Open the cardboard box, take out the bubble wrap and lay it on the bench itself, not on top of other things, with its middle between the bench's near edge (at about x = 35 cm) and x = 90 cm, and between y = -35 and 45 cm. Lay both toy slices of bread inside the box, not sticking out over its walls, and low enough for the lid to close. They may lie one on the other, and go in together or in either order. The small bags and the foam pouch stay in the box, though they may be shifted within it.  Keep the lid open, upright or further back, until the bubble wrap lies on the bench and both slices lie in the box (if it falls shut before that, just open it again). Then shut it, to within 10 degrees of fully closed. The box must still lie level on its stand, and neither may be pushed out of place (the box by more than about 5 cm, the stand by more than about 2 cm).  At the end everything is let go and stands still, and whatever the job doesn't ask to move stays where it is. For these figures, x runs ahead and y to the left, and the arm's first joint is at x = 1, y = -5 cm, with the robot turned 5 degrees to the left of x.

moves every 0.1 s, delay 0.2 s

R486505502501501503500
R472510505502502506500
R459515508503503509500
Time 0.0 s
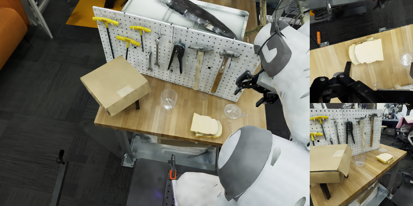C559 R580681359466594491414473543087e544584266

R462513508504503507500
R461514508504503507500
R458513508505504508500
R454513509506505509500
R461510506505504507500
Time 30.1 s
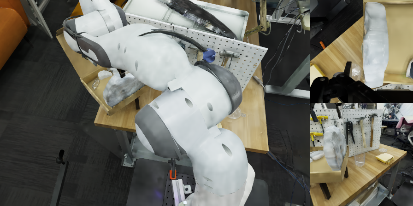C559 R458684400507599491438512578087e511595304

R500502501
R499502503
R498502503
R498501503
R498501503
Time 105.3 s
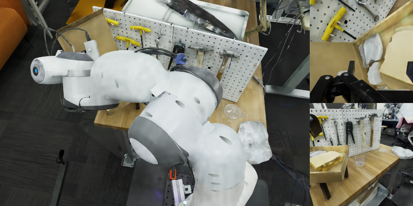C559 R443688413538569561523557421079e506597303

R452452535499484500494
R450453537499483500491
R449456538498483500500
R450459538497484501495
R449461539496484501500
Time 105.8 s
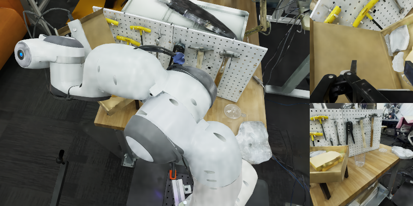C559 R429671423528567569536559428072e503600306

R453466538496485501495
R456471537496486502500
R469492537496489502489
R480508535496492502492
R488516529497494502492
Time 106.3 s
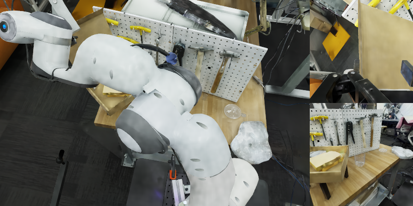C559 R414655436516566573548559435065e498607313

R493519524497496502493
R495516518497497502493
R496512514497497501494
R497509512497497501500
R497507510497496501500
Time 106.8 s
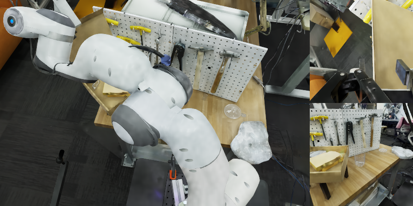C559 R412661445514567573550559437051e495615319

R498505508497496501500
R498505508497497501500
R498505508497497502500
R498506508497497502500
R498507508497497502500
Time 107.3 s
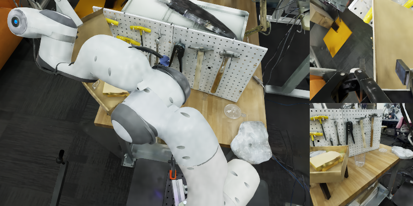C559 R412663448514567573550559437050e494618321

R498505506497497501460
R497503504497497501460
R497501503497497501460
R497500502497497501464
R497500502497497501479
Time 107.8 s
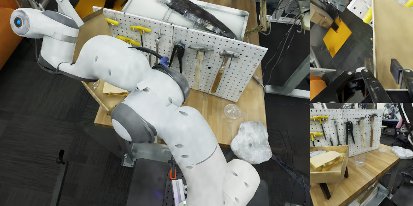C559 R412665450514567573550559437028e494619322

R498500501497497501490
R498500501498498502500
R498500501
hold
hold
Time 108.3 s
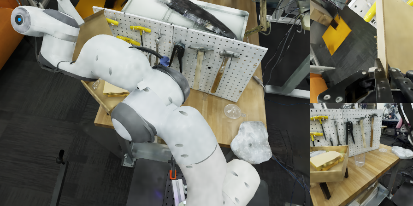C559 R412665450512568572551558437004e494619323

hold
hold
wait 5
R510495489502500501496
R519490478504500503496
R521490478503500502496
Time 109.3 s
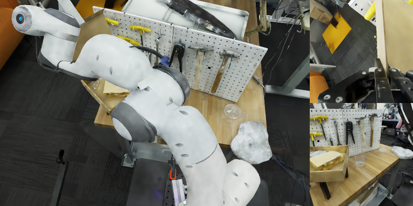C559 R411665450510569572551558437004e494619323

R532487470505501502496
R539485464506502502496
R535490469506502501496
R540492464506502501496
R543493461507502502496
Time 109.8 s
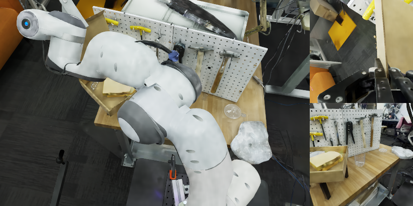C559 R414662444505567574548563440004e500609317

R537495469506502501496
R540495464505502501514
R542495461504502500509
R538496464504502500509
R541498460503502499518
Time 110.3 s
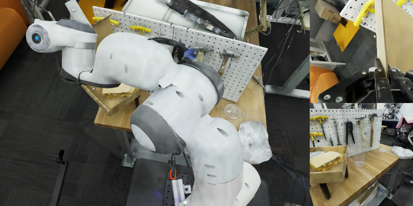C559 R422661434504564577546567442008e508598308

R543500458503502499518
R541501461503501499518
R543506460503501499527
R545510460503501499521
R544513463503501499520
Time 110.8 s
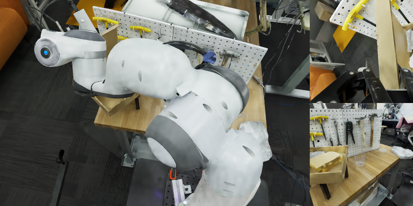C559 R430661422504563578545568442031e516591298

R543519464502501499526
R542523465502501499517
R540524468502501499517
R538527470503501500516
R536530472503501500511
